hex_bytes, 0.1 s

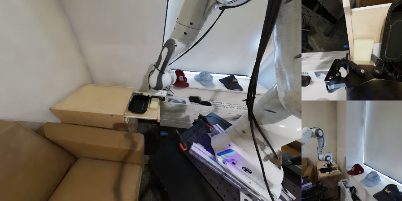R 71 494 574, 1 100 -2, -98 2 20, 85. Camera 480, 3 63 78, 100 -5 0

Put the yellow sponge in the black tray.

7FF80380E800800800001
